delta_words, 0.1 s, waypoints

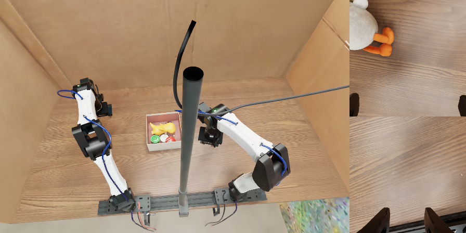R 145 813 388, 0 100 0, 98 0 -22, 32. L -398 824 549, -8 99 10, 97 5 22, 87. Camera 988, -1 83 55, 100 2 0

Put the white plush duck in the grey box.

R right 0 tipaway 0 open 1 L left 84 down 1 near 1 tipaway 4 ccw 25 tipright 2 open 5
